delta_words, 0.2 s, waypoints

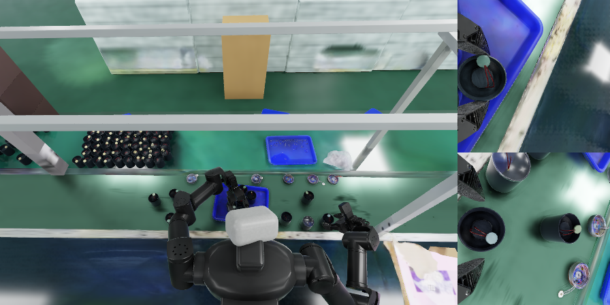R 532 1365 473, -27 83 49, 87 0 49, 81. L 34 1370 515, 23 83 -51, -91 0 -42, 63. Camera 1420, -2 82 57, 100 3 0

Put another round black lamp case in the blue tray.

R away 1 tipaway 0 close 40 L right 1 up 1 tipaway 0 open 19
